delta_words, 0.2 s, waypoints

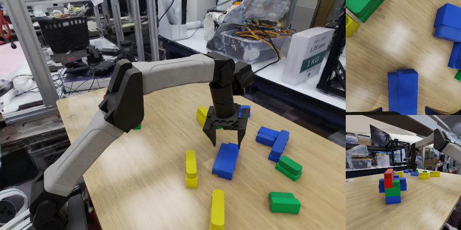R 142 445 500, 24 97 8, 90 -19 -39, 72. Camera 514, -3 55 83, 100 5 0

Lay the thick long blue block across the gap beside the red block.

R right 4 down 16 away 1 tipaway 0 close 1
